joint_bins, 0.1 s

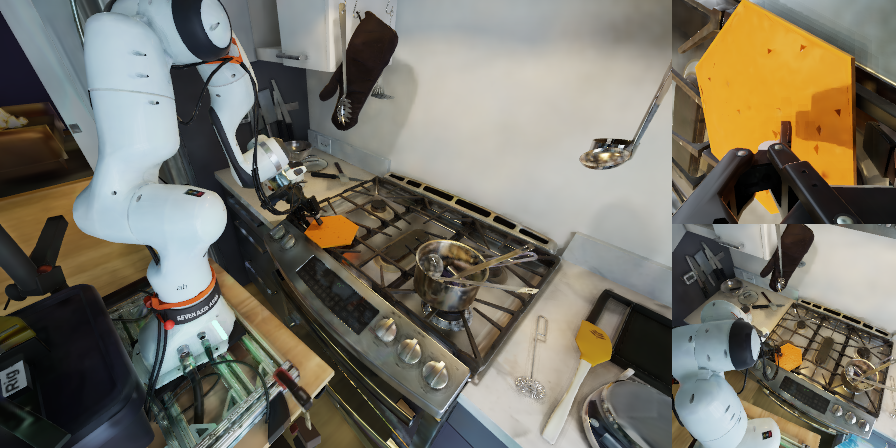R joints 37 19 -12 -137 -52 136 55, 450 85 53, 17 -59 -79, -21 76 -61, 56. Camera -70 -517 630, 59 56 -59, 68 -73 -1

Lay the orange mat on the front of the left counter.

128 128 127 128 127 129 128 161
